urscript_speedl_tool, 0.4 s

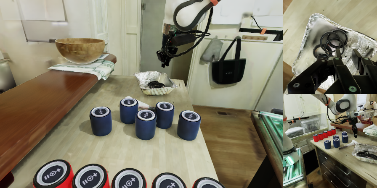R 141 231 824, -1 98 20, -80 11 -59, 22. Camera 440, 2 45 89, 100 -4 0

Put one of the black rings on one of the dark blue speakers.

speedl(in_tool([-0.030, 0.005, 0.073, -0.03, 0.01, 0.12]), a=5)
rq_move(189)
